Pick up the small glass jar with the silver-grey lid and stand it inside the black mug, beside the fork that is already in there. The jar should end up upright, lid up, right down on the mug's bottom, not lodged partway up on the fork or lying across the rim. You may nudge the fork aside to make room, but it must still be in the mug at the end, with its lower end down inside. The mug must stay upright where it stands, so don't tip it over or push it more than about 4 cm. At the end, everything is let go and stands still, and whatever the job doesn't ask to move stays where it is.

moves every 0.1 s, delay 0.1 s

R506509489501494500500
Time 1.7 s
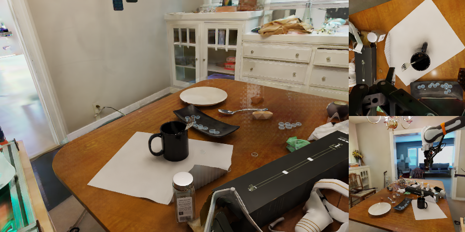C528 R476505378501599483449515585088e361437351

R512517479502488500500
R515521474502485500500
R517526467502482500500
R518528465502480500500
R517526468502481500500
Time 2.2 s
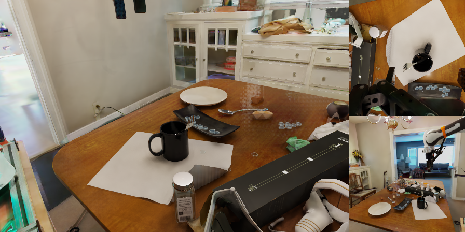C528 R480511371502599486438512578088e362437350

R517526467502481500500
R518527467502480500500
R517524470502481499500
R518526469502480500500
R519527469502479500500
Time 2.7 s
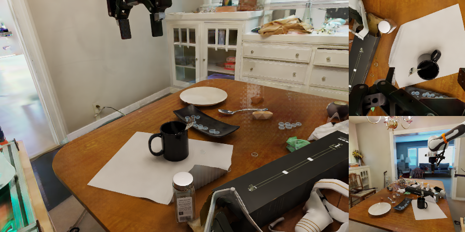C528 R486520359504599490422509563088e365437349

R517525473502481500500
R518528474503481500500
R518530476504480501500
R517528480504481501500
R517531479504481501500
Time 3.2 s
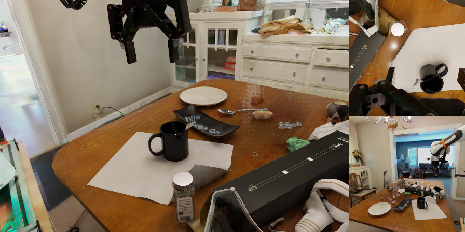C528 R491530347504600492410507543088e371437349

R518533479503480501500
R518530481503482501500
R518533481503481501500
R519535481503480501500
R519532483502482501500
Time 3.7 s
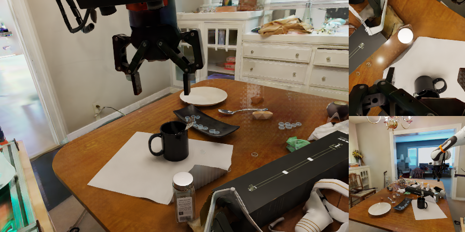C528 R495542339503600497403503522088e380438352

R518535484502481501500
R518537486501481501500
R517535487501482501500
R515533489501486501500
R513528491500490500500
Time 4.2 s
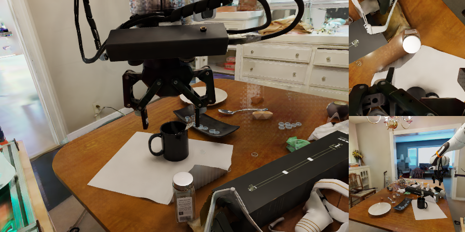C528 R498556334500600500400500500088e392440357

R511523493500493499500
R509518494500495499500
R508514494501496499500
R507510495501497498500
R508509495501498498500
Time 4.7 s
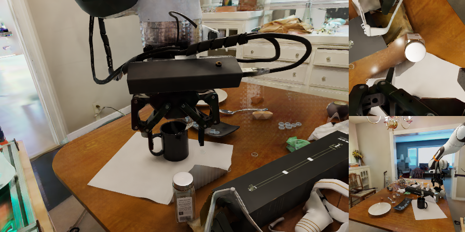C528 R500565332498600499400498493088e400442361

R507508496501498498500
R507508497502498498500
R507508498502498498500
R506505498501498498500
R506503499
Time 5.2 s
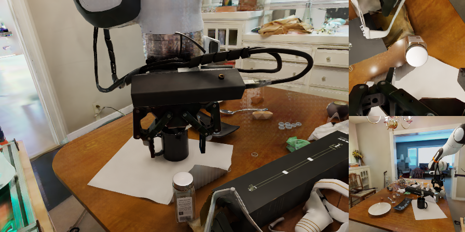C528 R500568331498600499400498491088e402443363

R506500500
R506499500
R506499499
R506499499
R505499499
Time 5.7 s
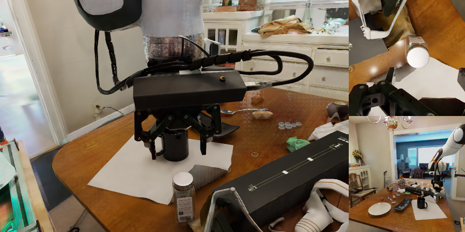C528 R501569331499600499400499490088e403444363

R503499499
hold
hold
hold
hold
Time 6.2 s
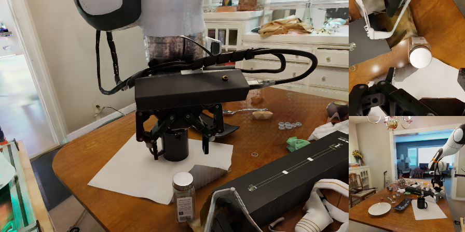C528 R502568331500600500401500490088e403444363

R500515501
R500529502500501500500
R500538501
R498534500
R497531499
R497525500
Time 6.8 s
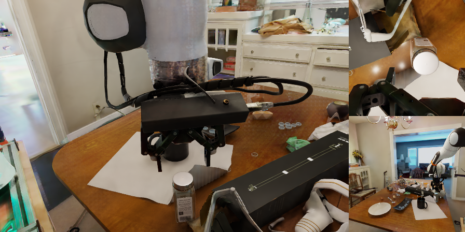C528 R503577331500600500400500491088e409447365

R497521500
R497518500501501500500
R497515500
R497512500
R498510500
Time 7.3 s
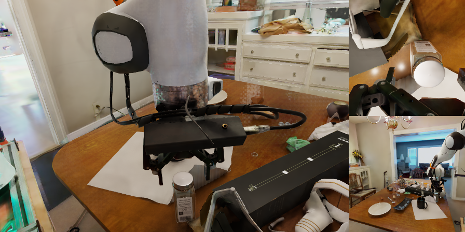C528 R502585331500600500400500491088e414450367

R498509501
R499509501
R499508501
R499505501
R499502501
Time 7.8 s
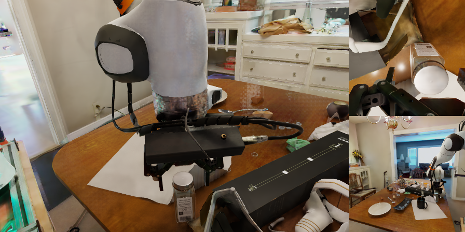C528 R502589331500600501400500492088e416452367

hold
R499498500
R499498500
R499498500
R499498501
R499498501
R499498501
R499498501
R499498501
R499498501
R499498501
R498499501
R498500501
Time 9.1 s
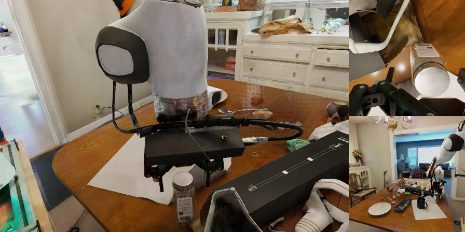C528 R502589331500600500400500492088e416452367

R498500501
R497501501
R497501501
R498500501
hold
hold
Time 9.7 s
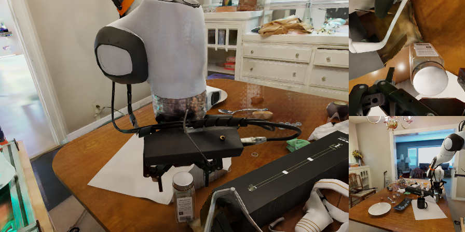C528 R502589332500600501400500492088e416452367

hold
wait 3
R500501499499500500460
R500501499499500500460
R500501499499500500460
R500500499499500500460
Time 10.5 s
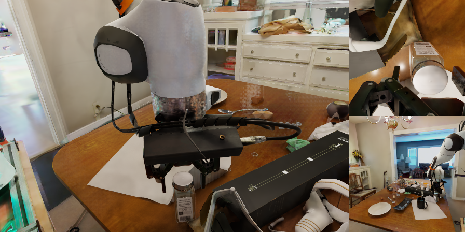C528 R502589332500600501400500492070e416451367

R500500499499500500460
R500500500499500500460
R500500500499500500460
R500500500499500501460
R500500500499500501460
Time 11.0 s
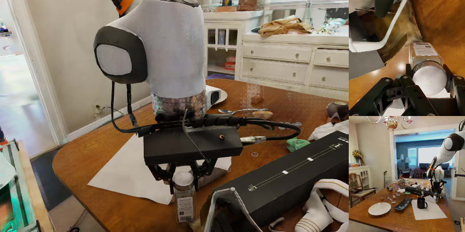C528 R502589332500600501400500492044e416451367

R500500500500500501460
hold
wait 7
R500479500
R500458500500501500490
R501438502
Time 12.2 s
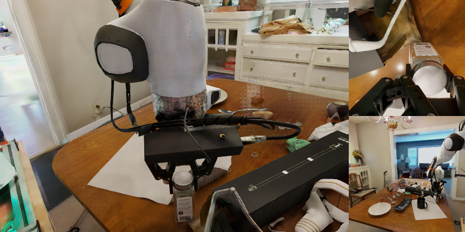C528 R502588331499600500400499491044e414451366

R500424506501503498490
R494423519502504498490
R488428531502504498490
R483448542502503498490
R480467549502502498490
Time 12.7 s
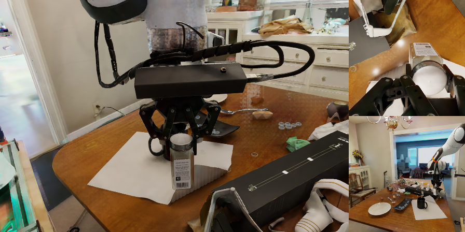C528 R501564334498600498400498495044e401443362

R478482549503502499490
R477492549502502499490
R477496549502502499490
R479497548
R483497550502502498490
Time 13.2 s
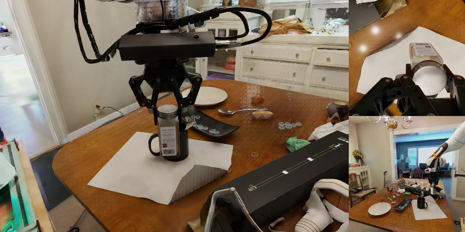C528 R495558351498600498400498498044e390439359

R487497551502502498490
R491497549502502497490
R499498549501502497490
R505500548501502497490
R510501545501502497490
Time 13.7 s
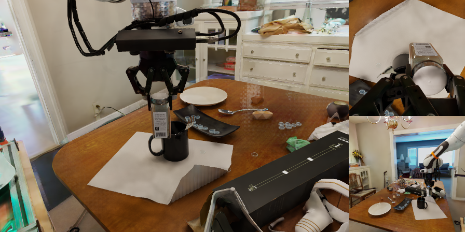C528 R491558368497600499400497501044e386438359

R511501533501501497490
R516502528501501497490
R520503524501502497490
R522503523502502497490
R522503523502502498490
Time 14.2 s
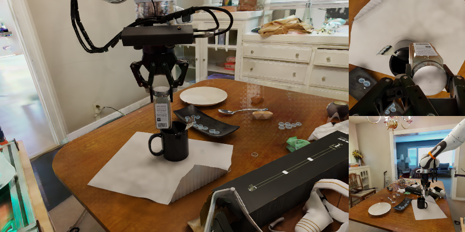C528 R491558379498600498400498502044e387439361

R520504521502501498490
R519503519
R517503518
R516503518502501498490
R515503518503501498490
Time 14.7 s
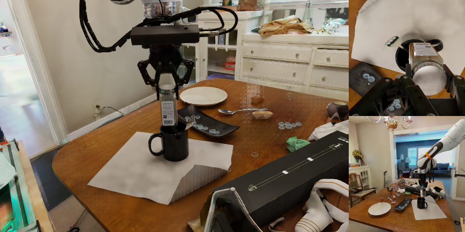C528 R495559383498600498400498503044e391440364

R514502517503501498490
R513502514503501498490
R511502512
R510502510
R509502510
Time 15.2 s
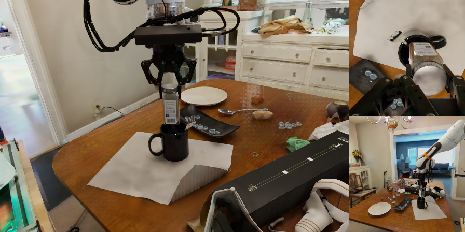C528 R496559385498600498400498503044e392440366

R509501510
R509501510
R509501508
R506502505
R504502502
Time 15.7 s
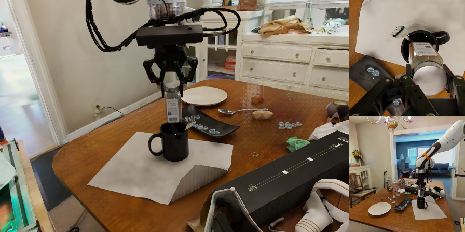C528 R498559387500600500400500505044e393440367

hold
hold
hold
R499498499
R499499499
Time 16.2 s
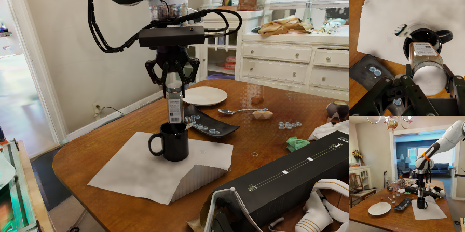C528 R499560388500600500400500505044e394441367

R499499499
R499499499
R499499499
R499499499
R499499499
R499499499
R499499499
R499499499
R499499499
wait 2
R498502500
R497505501
R497506502
R497509502
R497512503
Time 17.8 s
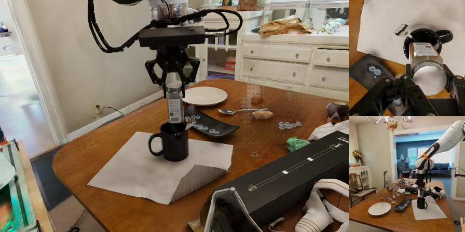C528 R499560388500600501400500504044e394441367

R497513503
R498515503
R499516503
R500515503
R501516503499500500490
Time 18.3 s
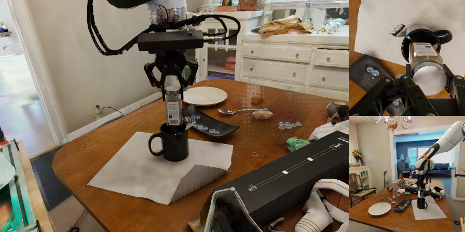C528 R498562388500600501400500504044e394441368

R501517503499501500490
R501516503
R500517503499505500490
R500517503499508500490
R500516503499509500490
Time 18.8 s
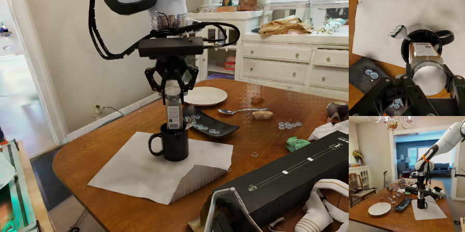C528 R498565388499600501400499506044e396441369

R500516503499511500490
R500516503498512500490
R500515503498511499490
R499516503498512499490
R499517504499513499490
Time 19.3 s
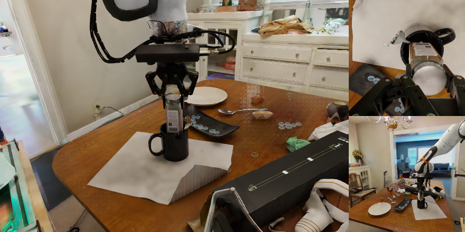C528 R498568388499600501401499516044e397442370

R498516504499512500490
R499517503499512500490
R499518502498513500490
R500517502498512500490
R500519501498509500490
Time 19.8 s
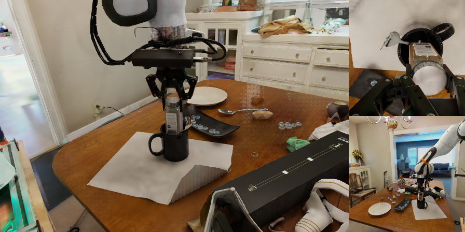C528 R497571389499600502404499528044e398443371

R500520500498506499490
R500519499497505499490
R500520499497504499490
R500519499498503500490
R500518500498503500490
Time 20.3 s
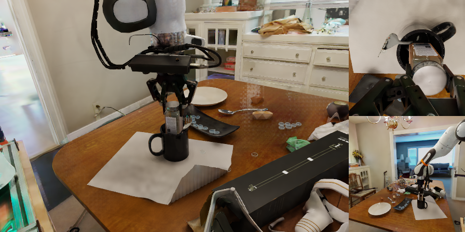C528 R497574389499600502405499533044e399443372

R500517500498502500490
R500517500
R500516501
R499517501
R499517501
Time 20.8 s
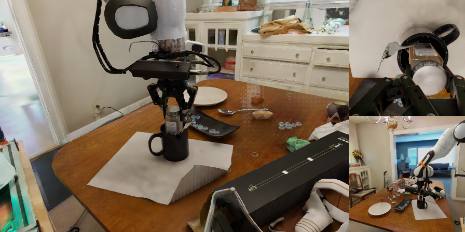C528 R497577388499600501406499534044e401444374

R499516501
R499517501
R499517500
R499516500
R499514500
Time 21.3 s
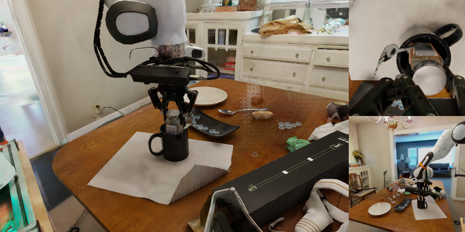C528 R497581388499600500406499535044e403445375

R499511500
R499509500
R499508500
R499508500
R499507499
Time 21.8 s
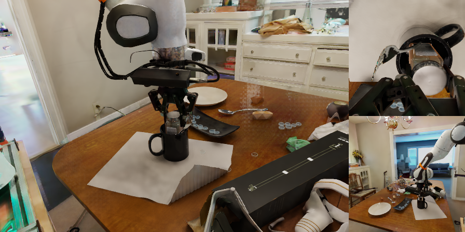C528 R497582388499600500406499535044e404446376

R499505499
R499503499
hold
hold
hold
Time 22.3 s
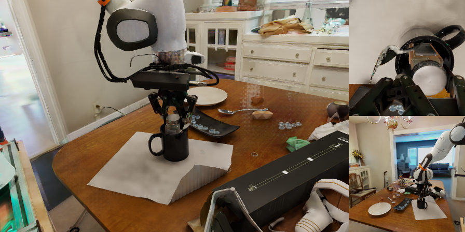C528 R497584388499600500406500534044e405446377

hold
R500499500500500500520
R500499500500500500520
R500499500500500500520
R499499501500500500513
R498500502
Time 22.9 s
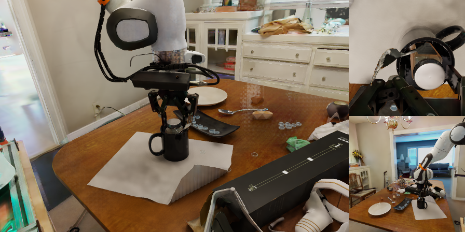C528 R498584388500600500406500535062e404446376

R498501502
R498501501
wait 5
R500482501
R500464501
R500448500
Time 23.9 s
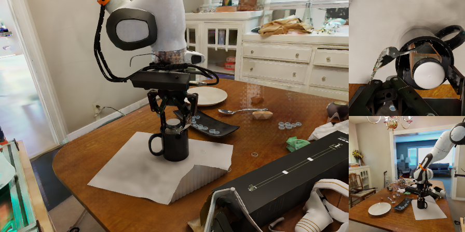C528 R497583388500600500406500534064e403446375

R499435499
R498430497
R497430496
R497450496
R497470496498503501500
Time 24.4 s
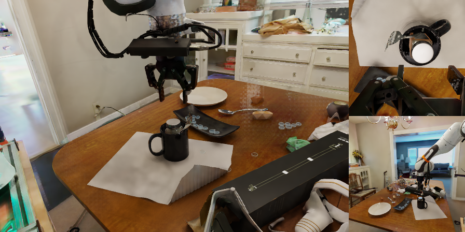C528 R498563389501600502405500533064e395441368

R497487495498503501500
R498496495497502502500
R499499495497502502500
R499499495497502501500
R501498496497502501500
